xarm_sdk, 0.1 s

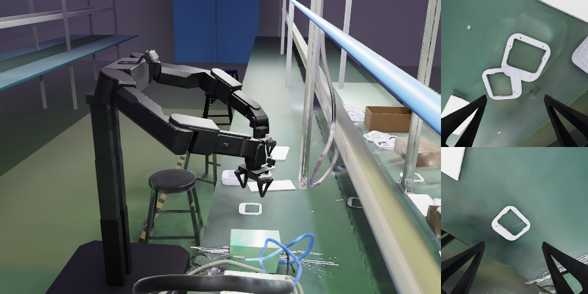R 525 -243 85, 0 0 -100, 71 -70 0, 99. L 539 166 63, 2 -4 -100, -86 -51 0, 99. Camera 560 -1766 809, -10 93 -34, 99 10 0
right.set_servo_cartesian([524.9, -242.6, 84.8, 179.9, -0.1, 45.3])
right.set_gripper_position(840)
left.set_servo_cartesian([538.7, 166.4, 62.8, 179.8, -2.5, -59.5])
left.set_gripper_position(843)

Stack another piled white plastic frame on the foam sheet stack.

right.set_servo_cartesian([523.5, -242.0, 82.8, 180.5, 0.0, 45.1])
right.set_gripper_position(850)
left.set_servo_cartesian([552.4, 188.8, 53.4, 179.3, -2.6, -54.3])
left.set_gripper_position(847)
